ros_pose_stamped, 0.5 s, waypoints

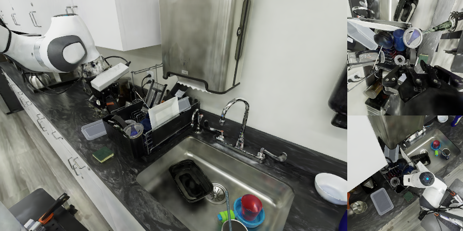R 462 99 410, 23 -1 -97, -97 6 -23, 42. Camera 67 -451 742, 72 46 -51, 52 -85 -3
pose: {position: {x: 0.4617, y: 0.0994, z: 0.4095}, orientation: {x: -0.682, y: 0.722, z: -0.084, w: 0.082}}
gripper: {position: 0.0425}

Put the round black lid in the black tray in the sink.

pose: {position: {x: 0.4710, y: 0.1034, z: 0.3615}, orientation: {x: -0.682, y: 0.721, z: -0.084, w: 0.081}}
gripper: {position: 0.0423}
